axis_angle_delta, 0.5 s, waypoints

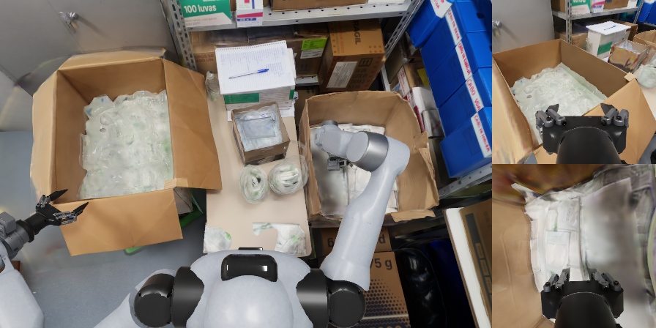R 483 -402 13, -5 -43 -90, 7 90 -43, 39. L 289 567 280, 69 -40 -60, -48 -88 4, 90. Camera 48 -5 1307, 33 2 -95, 1 -100 -2

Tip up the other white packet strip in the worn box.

right position: 1.4 -0.2 -3.6; rotation: -0.09 0.31 0.95 6.8; gripper: 3.9
